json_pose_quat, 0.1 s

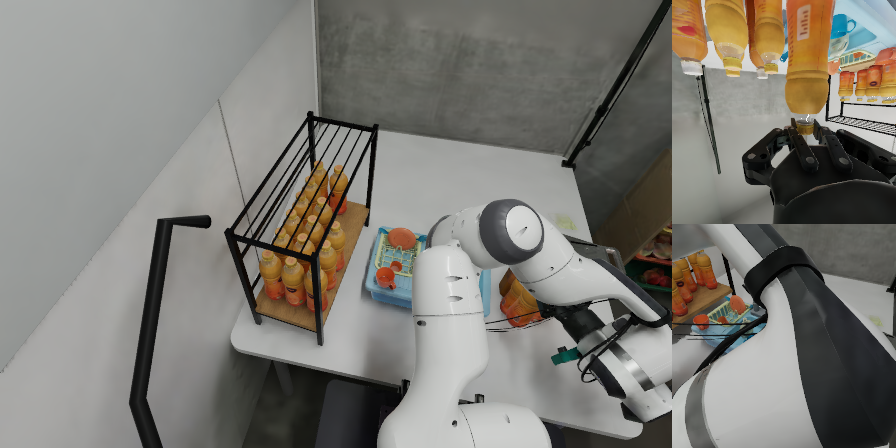R 444 -288 313, 91 38 -16, -38 93 3, 32. Camera -149 173 1152, 65 9 -76, 13 -99 0
{"arm": {"position": [0.444, -0.288, 0.313], "rotation": [0.635, -0.135, 0.748, 0.137], "gripper": 0.032}}

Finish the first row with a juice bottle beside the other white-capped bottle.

{"arm": {"position": [0.443, -0.335, 0.300], "rotation": [0.643, -0.121, 0.750, 0.103], "gripper": 0.000}}
